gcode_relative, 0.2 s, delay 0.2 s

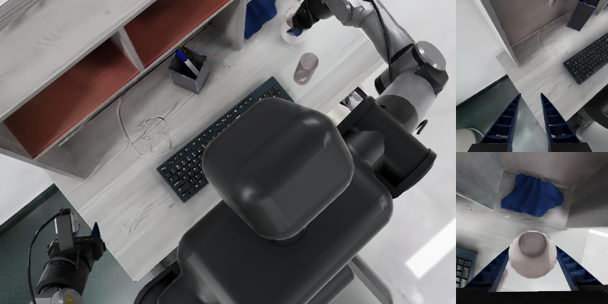R 373 -491 92, 33 9 -94, 26 -96 0, 81. L 284 320 199, 51 -36 -79, -57 -82 0, 38. Camera 48 69 1246, 14 -12 -98, -66 -75 0

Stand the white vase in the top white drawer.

T1 G91 G1 X-22.7 Y-2.5 Z3.9 A0.0 B0.0 C0.0 S40.0
T2 G91 G1 X0.0 Y0.0 Z0.0 A0.0 B0.0 C0.0 S38.2
